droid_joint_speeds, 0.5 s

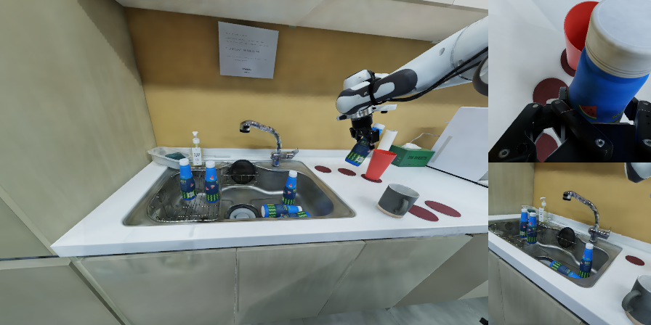R joints -19 43 7 -61 -34 102 -92, 704 -317 184, -10 -48 -87, -99 9 7, 66. Camera 122 382 379, 89 -13 -43, -12 -99 5

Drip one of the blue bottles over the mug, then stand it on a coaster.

[0.22, 0.29, -0.24, 0.13, -0.38, 0.13, 0.29, 0.70]
